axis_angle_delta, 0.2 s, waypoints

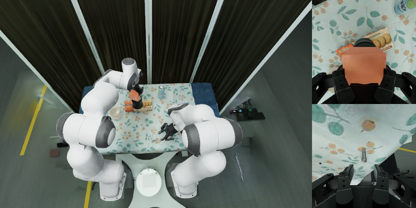R 254 -96 72, -21 68 -70, -95 -30 0, 40. L 537 92 226, 0 -2 -100, -35 -93 2, 59. Camera -106 -23 1238, 47 -3 -88, -3 -100 2

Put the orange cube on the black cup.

right position: 0.0 0.0 0.0; gripper: 4.0
left position: 0.0 -0.1 -1.1; rotation: 0.94 -0.34 0.01 1.0; gripper: 1.9
